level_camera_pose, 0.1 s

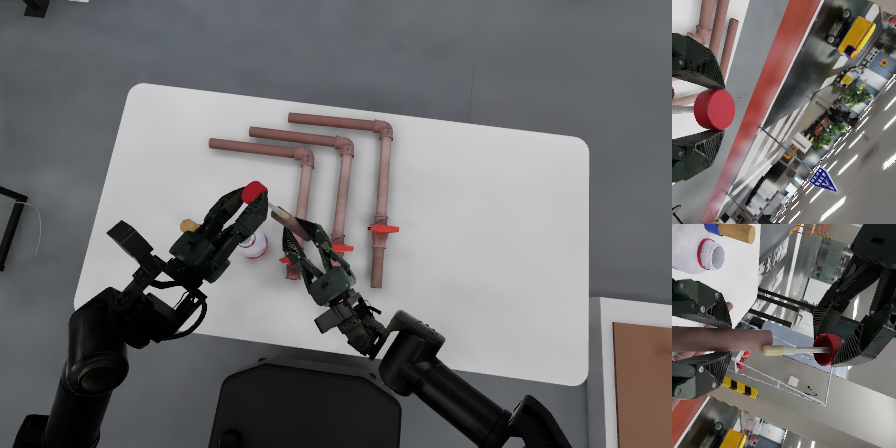R -83 786 164, -56 -3 83, 79 -33 52, 25. L -136 669 194, 57 19 80, 72 -58 -37, 42. Camera 964, 0 98 21, 100 0 0
R479696291444497583579467552025 L466667299557519580572442463042

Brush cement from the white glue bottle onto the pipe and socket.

R479696291444497583579467552000 L464668298557519580572442463000
